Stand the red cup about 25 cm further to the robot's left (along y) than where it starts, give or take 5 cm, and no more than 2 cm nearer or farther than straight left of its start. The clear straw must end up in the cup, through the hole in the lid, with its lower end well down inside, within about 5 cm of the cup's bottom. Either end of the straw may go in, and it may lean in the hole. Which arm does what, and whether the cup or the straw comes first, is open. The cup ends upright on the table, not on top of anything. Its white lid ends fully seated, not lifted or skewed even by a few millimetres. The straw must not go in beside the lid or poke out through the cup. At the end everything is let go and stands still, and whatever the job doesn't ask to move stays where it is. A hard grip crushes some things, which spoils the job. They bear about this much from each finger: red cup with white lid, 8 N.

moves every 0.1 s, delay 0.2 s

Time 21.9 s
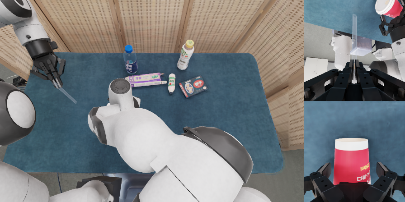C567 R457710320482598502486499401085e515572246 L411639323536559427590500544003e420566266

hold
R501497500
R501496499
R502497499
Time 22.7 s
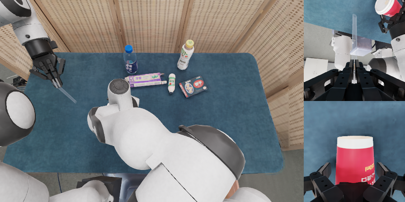C567 R457711321483598502485500401085e514574246 L411639323535559427590500544003e421566266

R501497498
R501497498
R501497498
R501497498
R502498497
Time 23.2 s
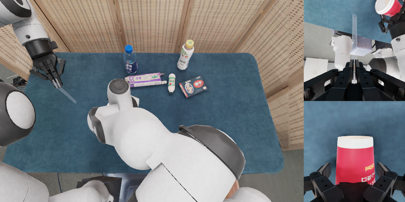C567 R456711321483598502486500401085e514573246 L411639322536559427590500544003e421566266

R502499497
R503500497
R502501497
R501501498
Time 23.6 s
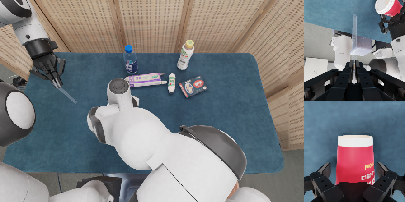C567 R457710321483598502486500401085e515573246 L411639322536559427590500544003e421566266

hold
hold
hold
hold
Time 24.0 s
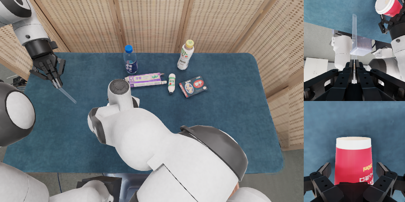C567 R457710320483598502486500401085e515573246 L411639322535559427590500544003e421566266

R500500501500500500485
R500500501500500500485
R500500501500500500486
R500500500
hold
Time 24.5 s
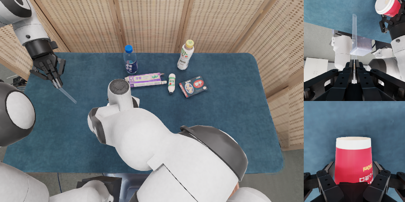C567 R457710320483598502486500401070e515573246 L411639322535559427590500544003e421566266

R500500500
R500500500
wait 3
R498499501
R496499501
R493499502
R490499502
R488499503
R486499503
R486500503
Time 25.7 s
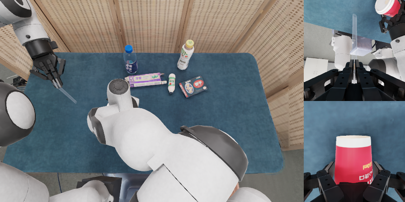C567 R456710320483598502486500401070e515573246 L411639322535559427590500544003e421566266

R486501504
R487503504
R488504504
R490505504
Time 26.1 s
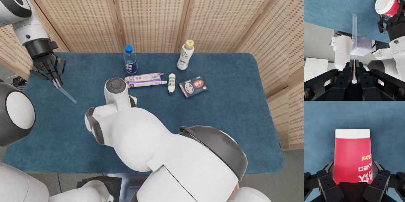C567 R453708320482598502486499401070e515573246 L411639322535559427590500544003e421566266

R491506504
R492507504
R493507504
R494508504
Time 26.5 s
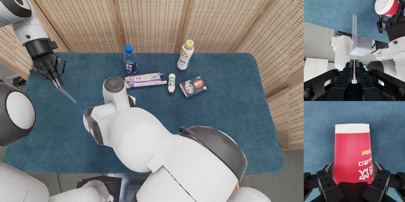C567 R452708320482598502486499401070e514573246 L411639322535559427590500544003e421566266

R494508504
R495508504
R496508504
R498506504
R500504503
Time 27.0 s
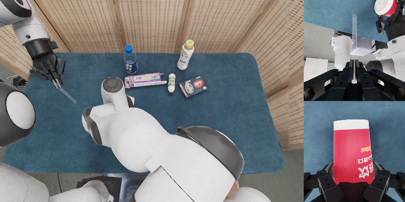C567 R451709320482598502486499401070e513574246 L411639322535559427590500544003e421566266

R501503501
R501503500
R501503500
R501503500
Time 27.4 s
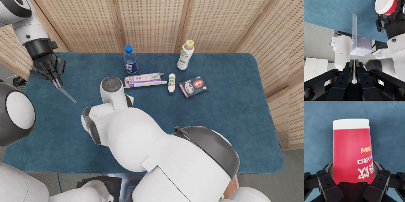C567 R450709321483598502486499401070e512575246 L411639322535559427590500544003e421566266

R501502500
hold
R499495501
R499494501
R499494501
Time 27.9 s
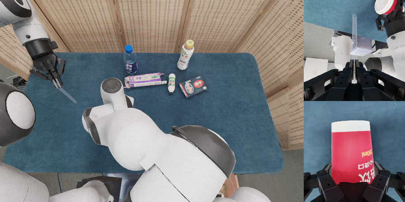C567 R451711321484599501486499401070e512576246 L411639322535559427590500544003e421566266

R500495499
R501496499
R501496498
R501496498
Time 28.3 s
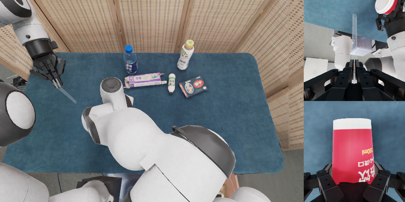C567 R450710322483599502486500401070e512576246 L411639322535559427590500544003e421566266

R499496498
R497496498
R496495498500500503500
R496494499501499505500
R496492499502499510500
R498490497502499515500
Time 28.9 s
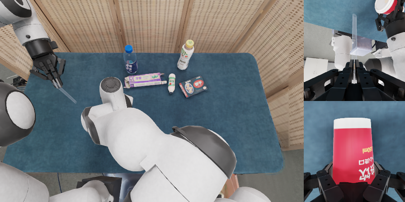C567 R449709322482598503486501401070e513575247 L411639322535559427590500544003e421566266

R503487495502499521500
R509483495502499524500
R513479495503498527500
R515477495505498528500
